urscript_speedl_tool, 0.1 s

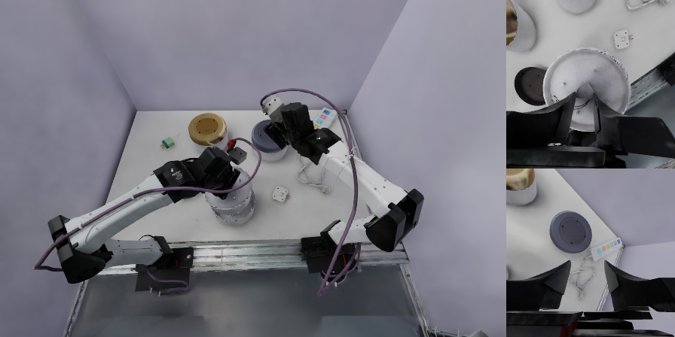R 129 584 512, -17 51 84, 71 -52 47, 71. L -82 649 316, 38 79 49, 78 1 -62, 37. Camera 857, 1 86 51, 100 -2 0

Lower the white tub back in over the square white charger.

speedl(in_tool([0.000, 0.000, 0.000, 0.00, 0.00, 0.00]), a=5) # right
rq_move(49) # right
speedl(in_tool([-0.046, -0.010, 0.052, 0.03, -0.03, -0.01]), a=5) # left
rq_move(255) # left
